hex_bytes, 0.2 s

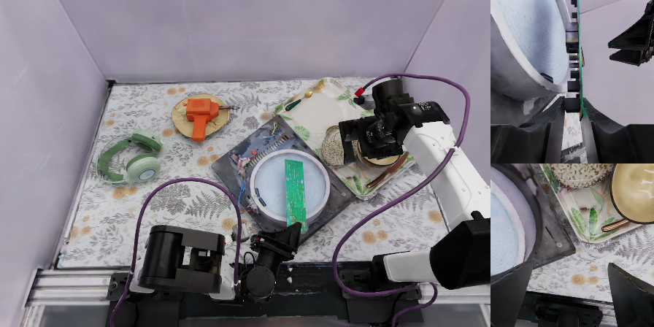R 290 667 417, -6 91 41, 99 0 16, 84. L 106 738 254, 34 1 94, 29 -95 -10, 17. Camera 847, -2 86 51, 100 2 0

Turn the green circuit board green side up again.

8008008008008008000007EB76180D82E839590FFF
